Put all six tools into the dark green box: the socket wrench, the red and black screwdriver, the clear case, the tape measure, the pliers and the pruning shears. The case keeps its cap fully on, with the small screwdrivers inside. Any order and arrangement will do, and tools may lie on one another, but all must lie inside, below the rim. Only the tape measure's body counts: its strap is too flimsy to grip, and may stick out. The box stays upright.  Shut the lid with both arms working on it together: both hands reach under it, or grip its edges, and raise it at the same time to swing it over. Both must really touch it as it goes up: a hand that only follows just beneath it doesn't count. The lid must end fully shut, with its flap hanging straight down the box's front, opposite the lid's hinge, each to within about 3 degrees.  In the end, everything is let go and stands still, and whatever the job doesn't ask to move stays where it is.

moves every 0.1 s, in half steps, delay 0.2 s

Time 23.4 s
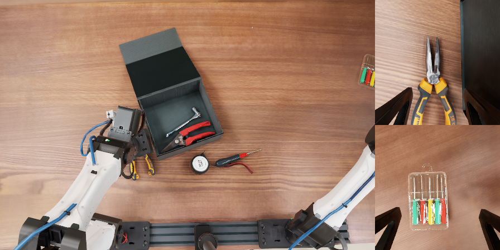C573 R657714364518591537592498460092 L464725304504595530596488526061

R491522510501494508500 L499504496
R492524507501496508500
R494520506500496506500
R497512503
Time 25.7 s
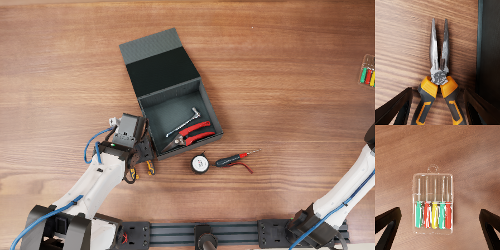C573 R656716366514591538593501464092 L464732301502596527596490527052

L494504496498496501460
L494504496498496501460
L494502496498498501460
L494476496
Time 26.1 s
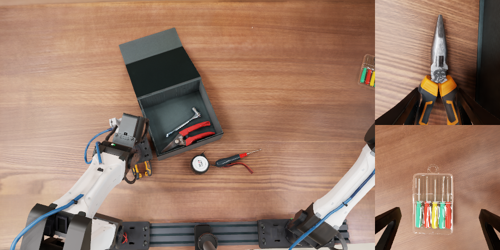C573 R656716366514591538593501464092 L464732301503596527595490528043

L496448495
L499400503
L506356528512500498490
L512340551528520494490
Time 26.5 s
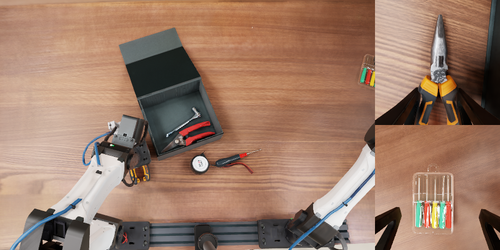C573 R656717366513592538593501464092 L463730296500598519596494529043

L515342554535542492490
L530378555534570494490
L546406562532588495490
L571434581532600495490
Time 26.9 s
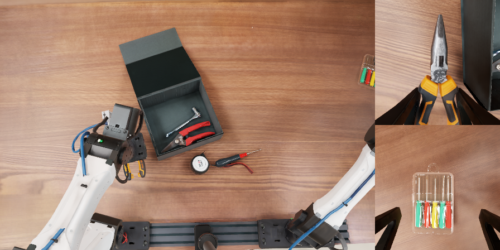C573 R656717366513592538593501464092 L463711299502597525598493520043

L587448594534604494490
L597454599534606494490
L601456593532608495490
L605452592534610494490
